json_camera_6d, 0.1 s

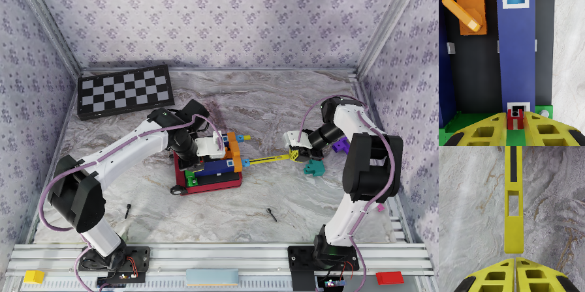R 237 35 989, -56 50 66, -17 -85 50, 0. L -63 50 918, 26 43 87, 16 86 -48, 11. Camera 953, 0 -50 -86
{"right": {"position": [0.237, 0.035, 0.989], "rotation": [-0.813, -0.167, -0.558, -0.167, -0.851, 0.498], "gripper": 0.000}, "left": {"position": [-0.063, 0.050, 0.918], "rotation": [0.952, -0.266, -0.154, 0.164, 0.863, -0.477], "gripper": 0.011}}

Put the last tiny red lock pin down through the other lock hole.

{"right": {"position": [0.237, 0.035, 0.989], "rotation": [-0.813, -0.167, -0.558, -0.167, -0.851, 0.499], "gripper": 0.000}, "left": {"position": [-0.065, 0.061, 0.929], "rotation": [0.954, -0.264, -0.141, 0.164, 0.855, -0.491], "gripper": 0.000}}
